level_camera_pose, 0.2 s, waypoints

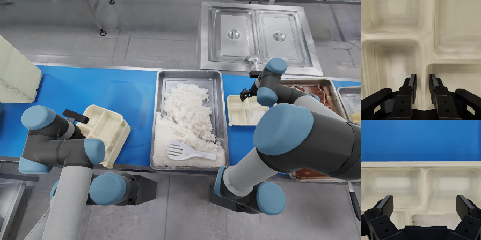R 396 870 471, 0 100 -1, 100 0 0, 79. L -416 770 204, 0 100 0, 93 0 -36, 17. Camera 944, 1 93 37, 100 -1 0
R599717368500600499600500500079 L396692301500600500593500464017

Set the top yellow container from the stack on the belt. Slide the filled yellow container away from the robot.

R599716368500600500600500500085 L396692301500600501593500464000
